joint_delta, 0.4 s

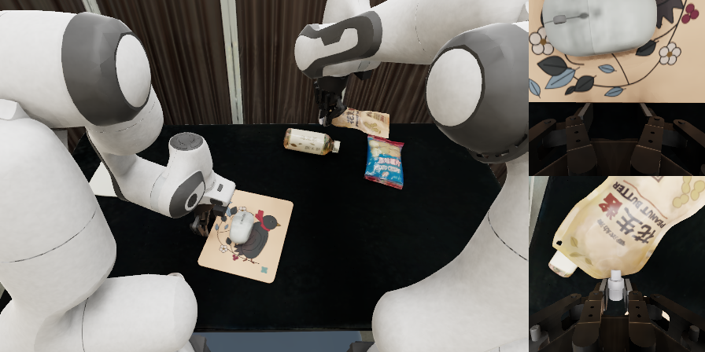R joints -3 14 16 -113 -4 126 34, 584 -118 231, 0 1 -100, -89 -45 0, 18. L joints 8 14 -11 -160 19 172 37, 362 204 16, -1 0 -100, -97 23 0, 52. Camera -123 20 825, 64 3 -77, 4 -100 0

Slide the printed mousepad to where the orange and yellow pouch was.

R500498501498498500504482 L438493511489500506421501
